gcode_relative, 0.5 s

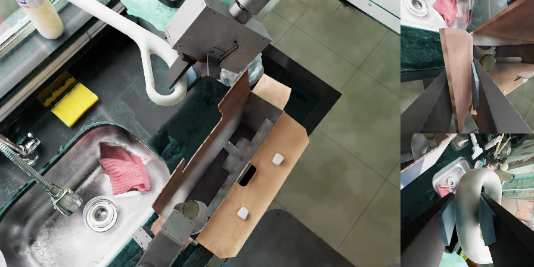R 577 -115 369, 23 68 -69, 49 54 69, 25. L 428 84 218, 16 -46 -87, 6 -88 47, 12. Camera 357 86 940, 21 -25 -94, -76 -65 0

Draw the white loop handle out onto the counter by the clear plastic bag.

T1 G91 G1 X3.8 Y-1.9 Z5.7 A0.5 B-0.6 C2.8 S0.0
T2 G91 G1 X0.0 Y0.0 Z-1.0 A0.0 B0.0 C0.0 S9.2
